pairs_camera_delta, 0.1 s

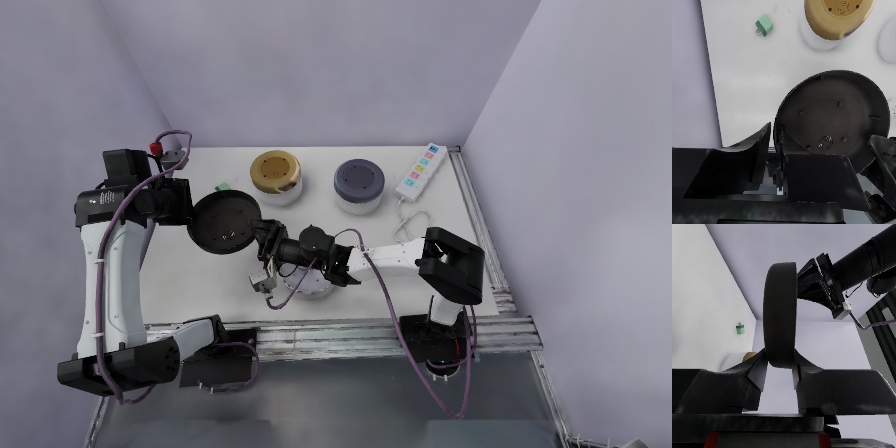R -205 13 699, -97 -20 11, 1 -53 -85, 35. L -356 -21 689, 0 -12 99, 100 0 0, 17. Camera 857, 2 -51 -86

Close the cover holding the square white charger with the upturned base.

R: grip=-35 | L: position x=+0 y=-3 z=-7 rotation rx=+0.5 ry=+0.0 rz=+0.0 grip=+12
